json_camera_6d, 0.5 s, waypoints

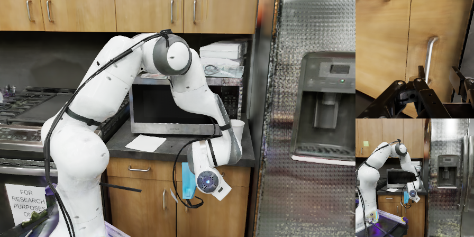R 135 244 1265, 12 14 98, -1 -99 14, 40. Camera 608, 0 -94 -35
{"arm": {"position": [0.135, 0.244, 1.265], "rotation": [-0.993, 0.026, 0.114, -0.010, -0.990, 0.137], "gripper": 0.040}}

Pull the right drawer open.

{"arm": {"position": [0.153, 0.261, 1.317], "rotation": [-0.989, -0.052, 0.139, 0.070, -0.989, 0.129], "gripper": 0.040}}
